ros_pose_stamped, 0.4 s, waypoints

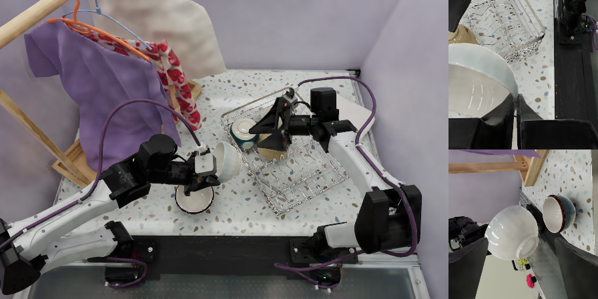R 273 -94 243, 22 92 -33, 4 -35 -94, 85. L 139 16 233, 11 -92 -38, -99 -9 -5, 5. Camera -164 0 952, 48 0 -87, 0 -100 0
right_pose: {position: {x: 0.2725, y: -0.0945, z: 0.2433}, orientation: {x: -0.814, y: 0.049, z: -0.102, w: 0.569}}
right_gripper: {position: 0.0846}
left_pose: {position: {x: 0.1390, y: 0.0161, z: 0.2335}, orientation: {x: 0.604, y: -0.570, z: 0.425, w: 0.359}}
left_gripper: {position: 0.0045}

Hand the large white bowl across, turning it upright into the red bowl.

right_pose: {position: {x: 0.3125, y: -0.0932, z: 0.2064}, orientation: {x: -0.910, y: 0.063, z: -0.141, w: 0.384}}
right_gripper: {position: 0.0854}
left_pose: {position: {x: 0.1278, y: 0.0511, z: 0.2095}, orientation: {x: 0.620, y: -0.686, z: 0.306, w: 0.225}}
left_gripper: {position: 0.0000}
